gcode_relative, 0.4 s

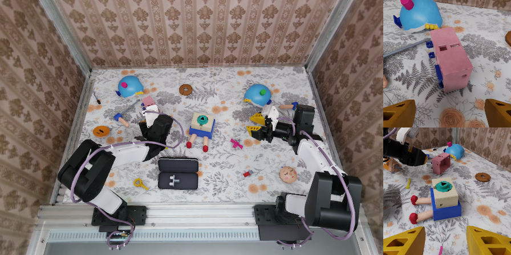R 296 -195 185, 43 86 -27, 90 -44 1, 36. L 367 188 101, 84 23 -49, 27 -96 2, 61. Camera -154 6 958, 49 2 -87, 0 -100 -3

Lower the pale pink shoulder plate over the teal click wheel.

T1 G91 G1 X0.0 Y0.0 Z0.0 A0.0 B0.0 C0.0 S36.3
T2 G91 G1 X13.7 Y-7.9 Z-0.5 A-0.1 B0.2 C6.2 S61.3
